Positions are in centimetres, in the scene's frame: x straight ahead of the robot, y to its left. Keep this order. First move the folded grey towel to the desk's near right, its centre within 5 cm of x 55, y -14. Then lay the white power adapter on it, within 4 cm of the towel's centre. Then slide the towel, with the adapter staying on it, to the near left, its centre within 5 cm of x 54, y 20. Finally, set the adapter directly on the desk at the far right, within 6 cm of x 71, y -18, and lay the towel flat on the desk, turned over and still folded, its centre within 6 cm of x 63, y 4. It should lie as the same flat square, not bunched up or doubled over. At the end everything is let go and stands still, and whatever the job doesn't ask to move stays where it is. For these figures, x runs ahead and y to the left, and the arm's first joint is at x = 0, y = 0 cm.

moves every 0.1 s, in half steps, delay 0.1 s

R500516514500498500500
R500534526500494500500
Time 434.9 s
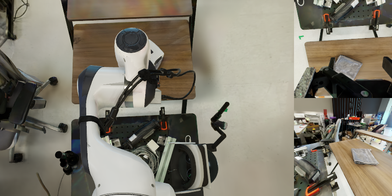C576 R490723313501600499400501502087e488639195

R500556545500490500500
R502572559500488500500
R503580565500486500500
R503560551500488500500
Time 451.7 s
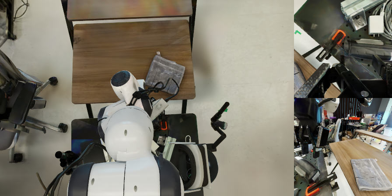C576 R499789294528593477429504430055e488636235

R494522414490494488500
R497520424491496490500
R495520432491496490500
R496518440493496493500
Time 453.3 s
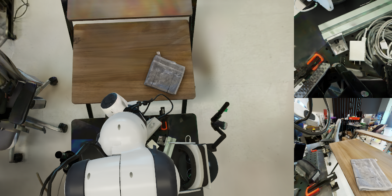C576 R500797274540586470433505426055e486637238

R492502486
R493502485
R494502487
R495500491
R499498496
hold
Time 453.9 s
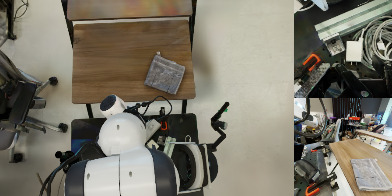C576 R499798272540586470433505425055e486637238

hold
hold
hold
hold
hold
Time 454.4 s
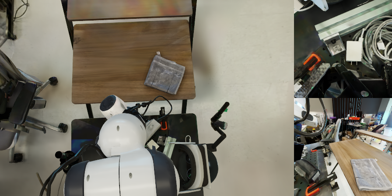C576 R499798272540587470433505426055e486637238

hold
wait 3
R503510496500504502500
R505520495499506506500
R510532490498510510500
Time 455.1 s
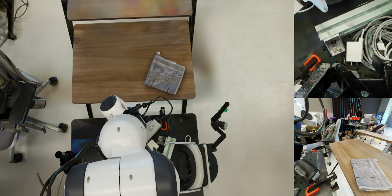C576 R499798272539587470433505426055e486637237

R514542488498512512500
R516546487496510511500
R515538493497506508500
R515536494497502506500
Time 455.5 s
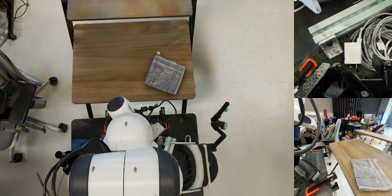C576 R500801270534589469428503430055e488637240

R515532496
R514530498
R514530498
R514526500
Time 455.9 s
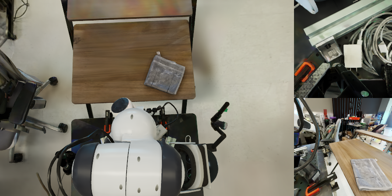C576 R501804269531589468428500431055e489638245

R514526500
R514526500
R511524504
R511520506
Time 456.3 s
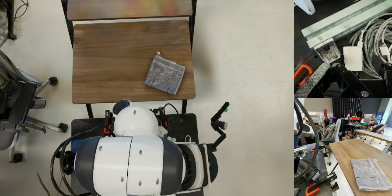C576 R501806268531589468428500431055e490639247

R511516508498500500460
R510514510498500498460
R511514508500500498460
R509514508500500498460
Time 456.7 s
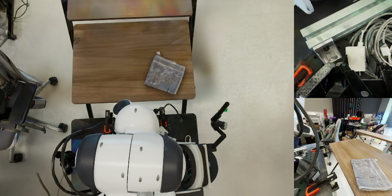C576 R502807267531589467428500431044e490640249

R507512505498500500463
R507512505498502500463
R505512505498502500463
R505512505
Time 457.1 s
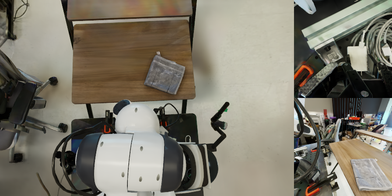C576 R502807268531589468428500431037e490640249

R505512505
R505512505
R505512505
R505512505
R505512505
R505512505
R505512505
R505512505
R505512505
R505512505
R505512505
R501500508
R496490511
R490466525
R486442536498502500490
R495426562498510500490
R506416582500520498490
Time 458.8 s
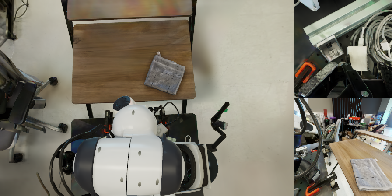C576 R501804271529589466425500434037e489639246

R515422592500526498490
R519434592498530500490
R521444591498530502490
R518464562496522501490
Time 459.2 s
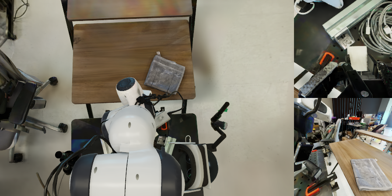C576 R502793284526590464417502445037e489637239

R520474562494524501490
R521482567491528503490
R522486575491532503490
R524498587491536503490
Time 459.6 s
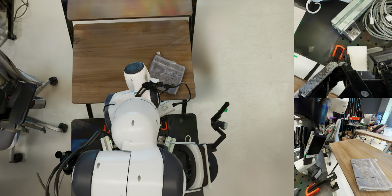C576 R505788294520590462410502457037e490637241

R523512591491538503490
R520520585492536501490
R518532586492536501490
R515540588492538501490
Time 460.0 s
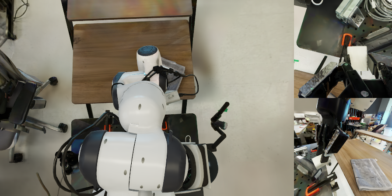C576 R509787306512591460404501473037e491641251

R514540584492538501490
R514544586492538501490
R515544588492540501490
R512542585491538503490
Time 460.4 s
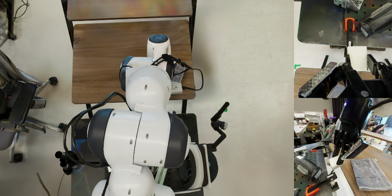C576 R512791317506591458401501489037e493645261

R513544588491538503490
R513546591491538503490
R509544587491536503490
R509546589491538503490
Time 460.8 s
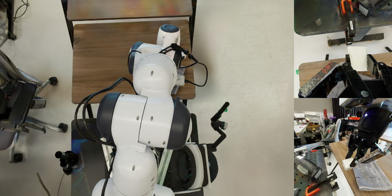C576 R516796330497591458400501509037e497654273

R509546591493540503490
R509544587493538503490
R508542585493536503490
R505540576493532505490
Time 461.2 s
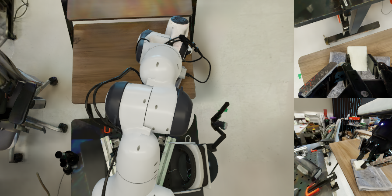C576 R519801341490591459403501526037e499662281

R500536569493528505490
R498534559493524505490
R496528548493522505490
R492522533493514505490
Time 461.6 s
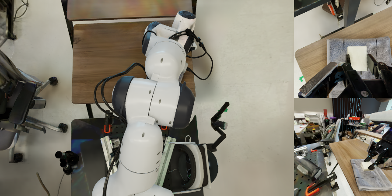C576 R521805351484590461408501540037e502670287

R489518527495512505490
R488516524495512505490
R488516522495512505490
R488516522495512505490
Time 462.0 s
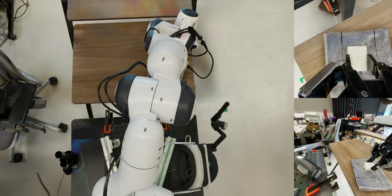C576 R522807355481590462411501545037e504674290

R488516522495512505490
R488516522493512505490
R487514516493510505490
R486512512495506505490
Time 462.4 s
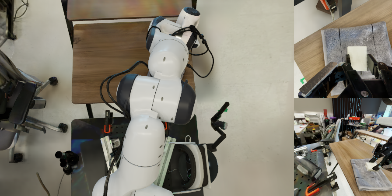C576 R523808358480590462412501548037e504676291

R485512507495504505490
R483510503495504505490
R483508503495504505490
R484508501495504505490
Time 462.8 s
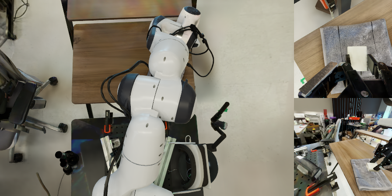C576 R523808359480590462413501549037e505678292

R486508502495504505490
R489506502
R491504503
R495500503
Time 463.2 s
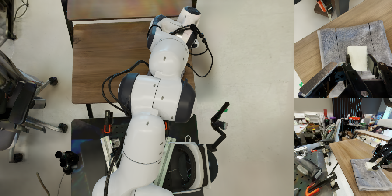C576 R522809359477589461414501551036e505679292

hold
hold
hold
hold
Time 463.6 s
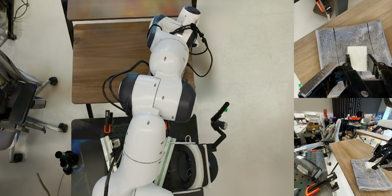C576 R521809360476589460414500551036e505680293

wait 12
R500508498
R500518500
R502536502
R503554507
R503552509
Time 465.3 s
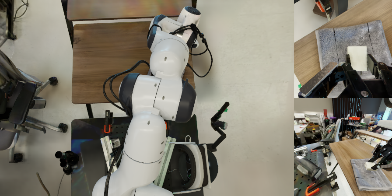C576 R521810359476588460414500551036e505681293

R506546513
R507536519
R506526521504498499540
R506520521506498499540
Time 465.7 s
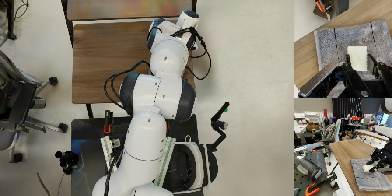C576 R521815358476588459414501551036e506683294

R506518521504498499540
R507518519504498499540
R507518517504498499535
R507518517504498499527
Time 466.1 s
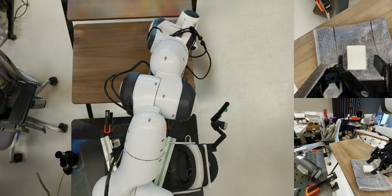C576 R521815358476588459414500551065e506684294

R506518513504498499518
R505514509502498500510
R503508505
R504502503
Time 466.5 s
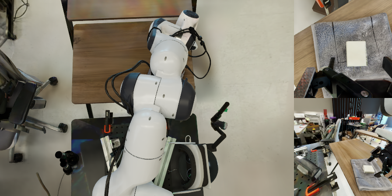C576 R521817360477589460414500551087e506685295

hold
R500496500
R498496498
R499496496
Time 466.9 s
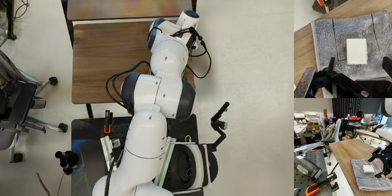C576 R522818361477589461414500551087e506686295

R499496496
R499496496
R499496496
R499496496
R499498496505500497500
R499498496509500493500
R500502498523500486500
R499502494534500479500
R496498487541500473500
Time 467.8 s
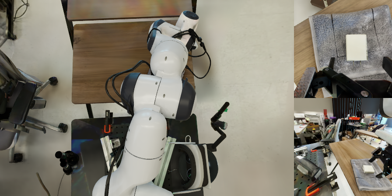C576 R523819363480592467414499551087e505684294

R492492478544500471500
R493490472544500471500
R495490469542502471500
R498496465530502479500
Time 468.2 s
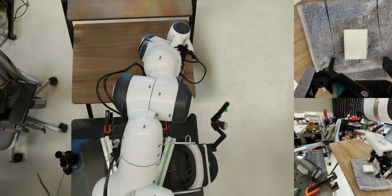C576 R522822365492599489413498550087e501676291

R500500464517504485500
R503502470510504491500
R506504477505504493500
R507502481503504494500
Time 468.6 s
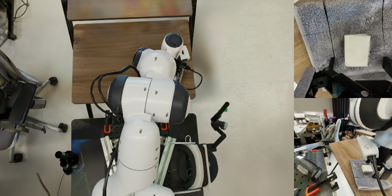C576 R521823363498600498413499549087e499672289

R505504483503504494500
R505510483503504496500
R503512482501504496500
R503512482501504496500
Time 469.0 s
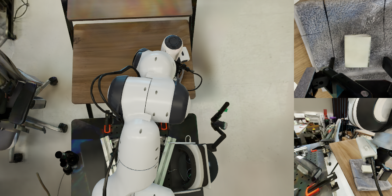C576 R521824362498600499413499549087e499672289

R503510484
R503510484
R503510484
R503510484
R503510484
R502508486
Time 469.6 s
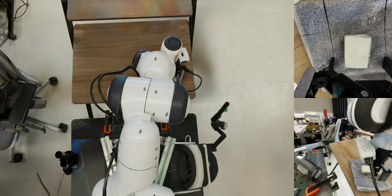C576 R521824362499600500413499549087e499672289

R502506486
R502506486
R502506486
R502506488
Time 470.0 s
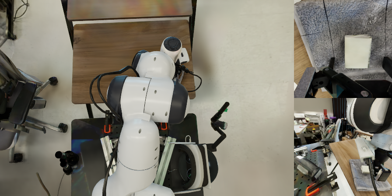C576 R521825362500600500413500550087e499672289

R502506488
R502506488
R502506490
R502506490
R486506489498498500500
R467506488498494500500
R439506490498488500500
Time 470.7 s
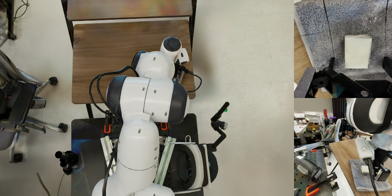C576 R521825362500600500413500549087e498672289

R411504489498480500500
R413502489498480500500
R406500490500478500500
R404500490500476500500
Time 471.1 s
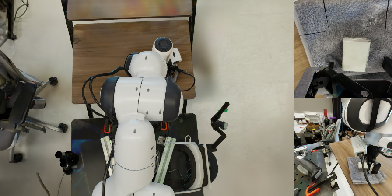C576 R512825361500600500410500544088e494672290

R418500490500478500500
R410500491500478502500
R404500492500476502500
R414500493500478502500
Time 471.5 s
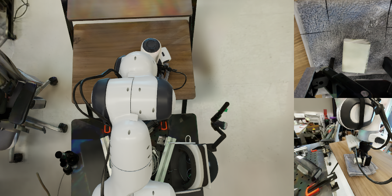C576 R501825361501600500406501535088e489671289

R408500492500476502500
R404500494500476502500
R416500494500478500500
R408500494500476500500
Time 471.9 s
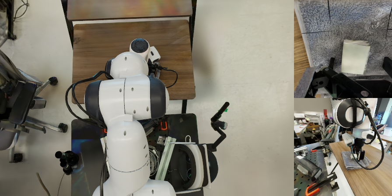C576 R489825360500600500403500525088e484670289

R404500494500476500500
R414500495500480502500
R410500495500478502500
R405500496500478502500
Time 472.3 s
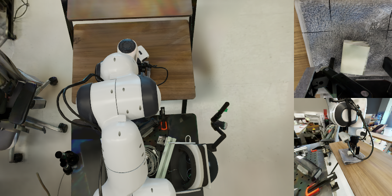C576 R477825360500600500401500515088e479670288

R417500496500480500500
R409500499500478500500
R404500502500478500500
R416500504500480500500
